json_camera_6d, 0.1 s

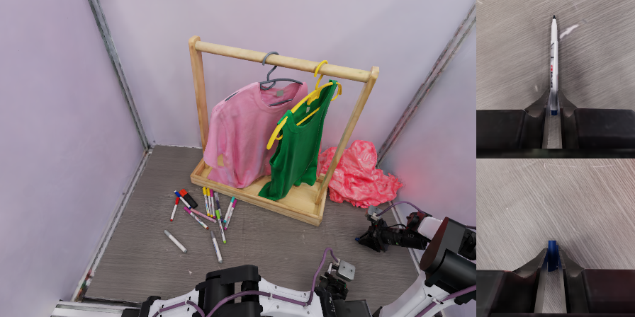R 459 300 883, -63 11 77, 60 -57 56, 13. L 279 426 766, 35 -4 94, 88 37 -31, 9. Camera 864, 1 -69 -73
{"right": {"position": [0.459, 0.300, 0.883], "rotation": [-0.500, -0.814, -0.295, 0.598, -0.571, 0.563], "gripper": 0.013}, "left": {"position": [0.279, 0.426, 0.766], "rotation": [0.331, -0.930, -0.161, 0.876, 0.366, -0.313], "gripper": 0.009}}

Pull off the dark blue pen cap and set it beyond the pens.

{"right": {"position": [0.460, 0.300, 0.882], "rotation": [-0.500, -0.814, -0.295, 0.598, -0.571, 0.563], "gripper": 0.023}, "left": {"position": [0.280, 0.425, 0.764], "rotation": [0.331, -0.930, -0.161, 0.876, 0.366, -0.315], "gripper": 0.024}}
